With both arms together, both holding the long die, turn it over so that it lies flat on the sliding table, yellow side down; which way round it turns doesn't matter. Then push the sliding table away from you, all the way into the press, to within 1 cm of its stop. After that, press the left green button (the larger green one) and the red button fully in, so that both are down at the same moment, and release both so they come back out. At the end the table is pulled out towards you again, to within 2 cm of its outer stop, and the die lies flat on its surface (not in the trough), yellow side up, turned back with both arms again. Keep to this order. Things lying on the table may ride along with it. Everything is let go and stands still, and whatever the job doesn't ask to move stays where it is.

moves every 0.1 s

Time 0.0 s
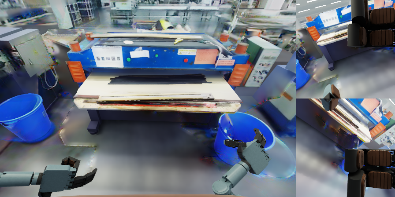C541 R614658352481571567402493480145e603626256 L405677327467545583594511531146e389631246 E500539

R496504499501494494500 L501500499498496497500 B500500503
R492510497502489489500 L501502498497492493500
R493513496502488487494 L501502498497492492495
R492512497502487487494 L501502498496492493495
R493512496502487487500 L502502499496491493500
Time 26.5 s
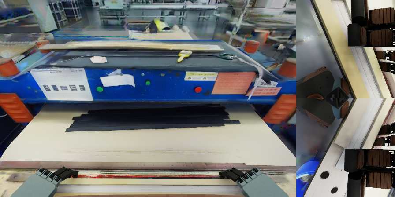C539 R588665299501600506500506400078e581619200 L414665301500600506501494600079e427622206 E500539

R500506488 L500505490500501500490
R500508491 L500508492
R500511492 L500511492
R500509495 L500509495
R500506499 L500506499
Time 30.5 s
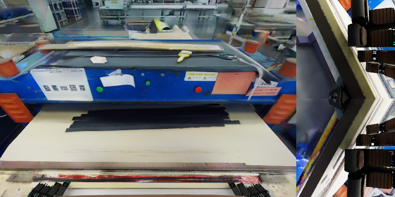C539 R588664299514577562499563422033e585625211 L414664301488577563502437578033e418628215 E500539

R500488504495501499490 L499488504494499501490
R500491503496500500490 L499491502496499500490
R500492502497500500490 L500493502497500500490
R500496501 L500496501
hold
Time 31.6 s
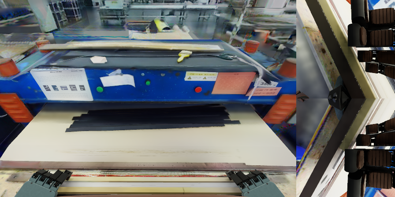C539 R589658304514590541499542409033e577620204 L415658306488590542502458591033e428623208 E500539

R500491510487500499490 L500491510486500501490
R500491510486500499490 L500490510486500501490
R501491511485500499490 L499491511485500501490
R501491512486500499490 L499492511485500502490
R500491513486500498490 L499492512486500502490
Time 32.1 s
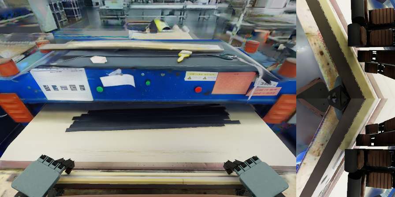C539 R588654309513598512498513401033e578620204 L415654311488598513501487599032e427623208 E500539

R501492513485499498490 L499493513485500502490
R502493514485499498490 L499494514484500502490
R501494516484500499490 L499494515484500502490
R500494517484500499490 L498494515484500502490
R502496516484499498490 L497497515484501503490
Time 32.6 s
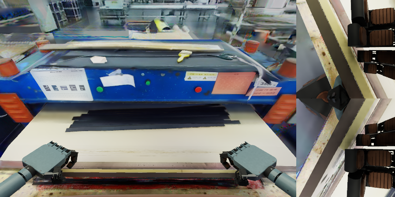C539 R589653316514597479499479402032e583628223 L414652318487597480501521598029e417630221 E500539

R501497516484499499490 L497497517484501502490
R502498516485500499490 L498498516484500502488
R501499516484500499490 L498498517484500501488
R502498517484499499490 L499498517485501501488
R501500517484499500490 L499500516484500501490
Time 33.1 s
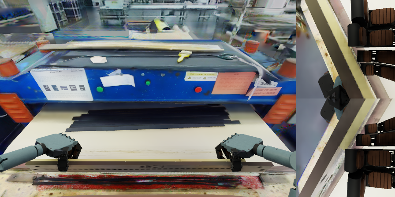C539 R589653323514585450499449414031e589629251 L414653325485585449501551586026e411631249 E500539

R501501516485500500490 L500501515485500501490
R501503514485500500490e516490536 L500501516486500500490
R501503514486500500490e516488533 L500503514486500500490
R503505513487500499490 L500504513487501500490
R501506513487500500490 L500506513487501500490
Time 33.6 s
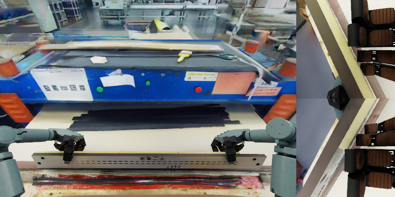C539 R589655330514568428499427432031e595623270 L414655332485568428501573568026e408625270 E500539

R501506511488500500490 L500505511489500500490
R501507510489500500490 L501506510490500500490
R500509510489500500490e511487520 L500509510489500501490
R500509509490500500490e512487518 L500509509490500500490
R502507505493499499490 L500505507493500500490
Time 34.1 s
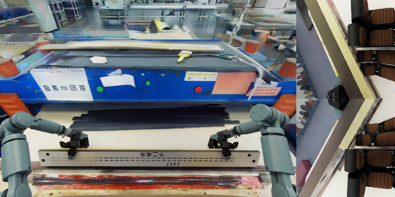C539 R589660335514552416499415448031e599616281 L414660336485552416501585552026e406618280 E500539

R501505503496500500490 L500504504496500500490
R500500505503500500514 L500500505504500500517
R501496506509500500512 L500497506509500500517
R500497508514500500529 L500496508514500500532
R500497510518500500521 L500497510517500500518
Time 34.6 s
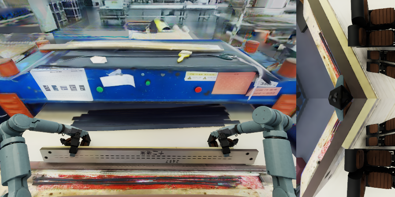C539 R589659339514564425499424435052e599618278 L414658341484564425501576565053e407620278 E500539

R500499510516500500522 L501501510516499499519
R500501512515501500515 L501502512515499499514
R500502508510501500506 L501501507510500500506
R500503507510500500513 L500502508510500500512
R500502511513500500513 L500503511513500500512
